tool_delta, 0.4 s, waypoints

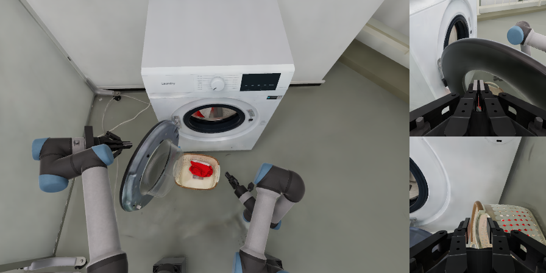R 147 1297 311, -57 17 81, 11 98 -14, 25. L -324 797 319, 83 50 25, 30 -1 -96, 1. Camera 1468, 0 91 41, 100 0 0

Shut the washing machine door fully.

R500500500500500500500 L511518516503500500499
